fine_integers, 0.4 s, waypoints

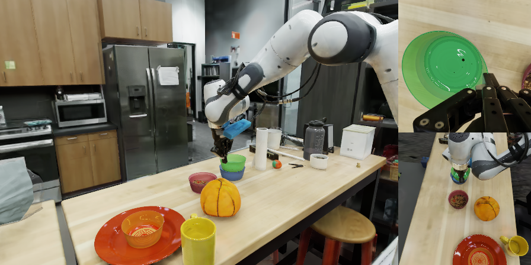R 647 4 101, 2 -21 -98, -17 96 -21, 2. Camera -49 645 463, 78 -57 -24, -59 -81 -2
64741,437,10119,2688,-31110,3282,187

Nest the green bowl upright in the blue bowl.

65453,-9,6993,2664,-31270,3254,0
